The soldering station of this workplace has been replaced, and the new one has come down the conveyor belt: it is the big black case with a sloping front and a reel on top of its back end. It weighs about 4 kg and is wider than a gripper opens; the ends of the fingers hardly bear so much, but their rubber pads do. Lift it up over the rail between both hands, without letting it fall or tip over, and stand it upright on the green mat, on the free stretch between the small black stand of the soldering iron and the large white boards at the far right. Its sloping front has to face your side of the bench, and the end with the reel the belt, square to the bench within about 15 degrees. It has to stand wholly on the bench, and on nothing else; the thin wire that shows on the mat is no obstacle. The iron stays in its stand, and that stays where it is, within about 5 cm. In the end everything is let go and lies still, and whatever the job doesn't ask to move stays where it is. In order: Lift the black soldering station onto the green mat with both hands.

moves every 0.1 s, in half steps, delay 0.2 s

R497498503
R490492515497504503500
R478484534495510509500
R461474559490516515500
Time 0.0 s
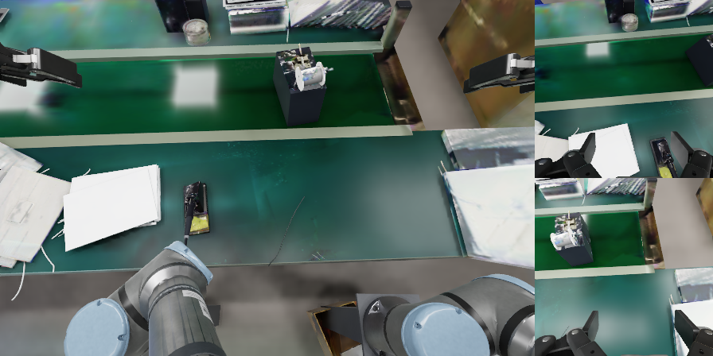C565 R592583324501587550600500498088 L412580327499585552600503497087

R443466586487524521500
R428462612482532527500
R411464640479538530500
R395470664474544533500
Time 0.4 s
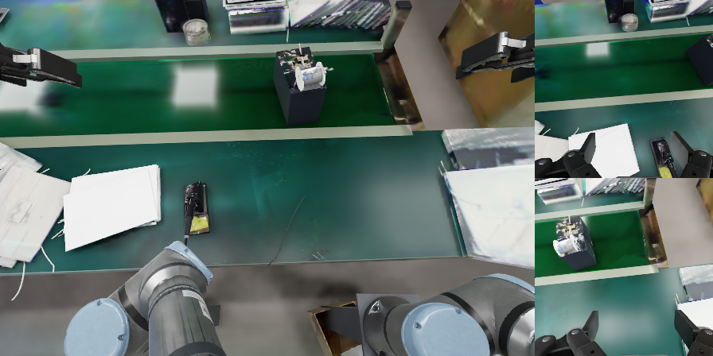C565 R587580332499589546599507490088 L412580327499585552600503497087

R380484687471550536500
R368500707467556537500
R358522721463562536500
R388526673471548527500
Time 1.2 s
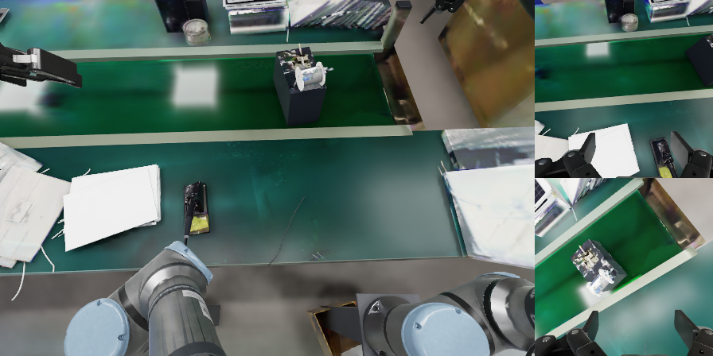C565 R560580375489596526582524448088 L412580327499585552600503497087

R388604663467552519500
R388624660466554518500
R381648665463558518500
R406624628470546513500
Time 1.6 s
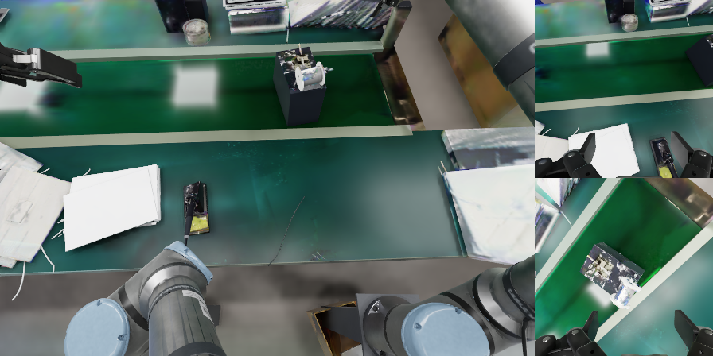C565 R546592396485598516566522428088 L412580327499585552600503497087

R407636621470548513500
R412644612468546512500
R412654606469548510500
R417656597468546509500
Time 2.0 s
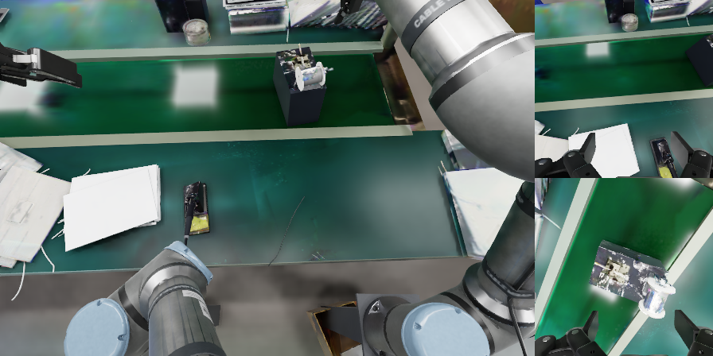C565 R534608412481598506547514413088 L412580327499585552600503497087

R427646582472542507500
R440624565476534506500
R456594544483526504500
R471562527487516502500
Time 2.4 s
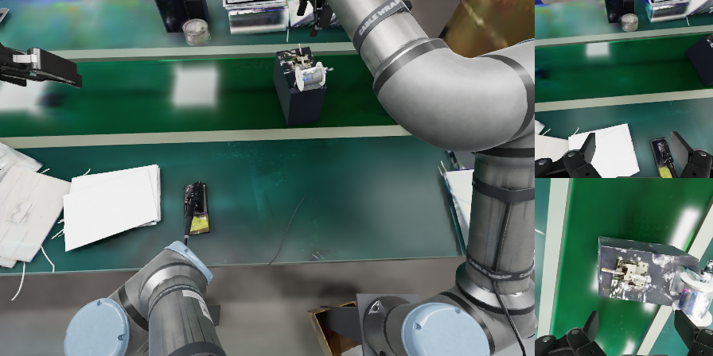C565 R525626424478597497530504405088 L412580327499585552600503497087

R484536515493510502500
R491520508497504500500
R495510503
R496504502
